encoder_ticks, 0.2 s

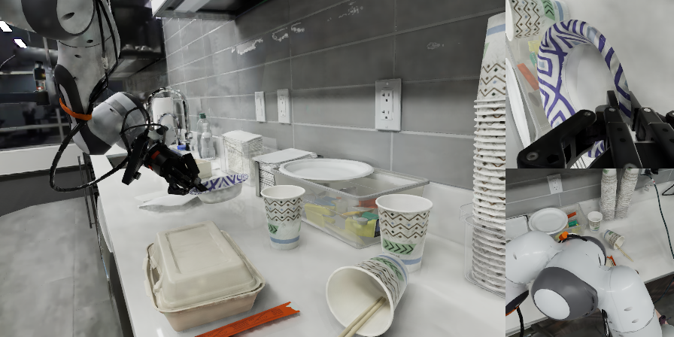R joints 3 39 39 -103 -76 90 53, 584 179 74, 33 -77 -55, -19 52 -83, 14. Camera 151 -544 307, 63 75 -21, 75 -66 -7
2088,2494,2493,873,1185,3073,2653,14

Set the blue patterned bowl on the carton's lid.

2032,2375,2530,795,1266,3083,2616,14
